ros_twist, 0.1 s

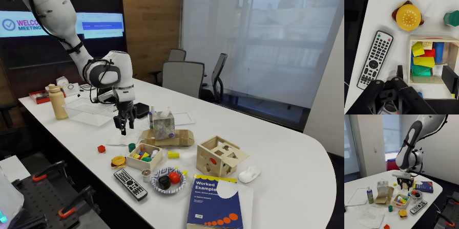R 498 48 214, -2 1 -100, 96 28 -1, 58. Camera 34 -595 659, 70 57 -43, 63 -78 -1

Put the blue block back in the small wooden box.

twist: {linear: {x: -0.073, y: -0.013, z: -0.005}, angular: {x: 0.00, y: 0.00, z: 0.00}}
gripper: {position: 0.080}
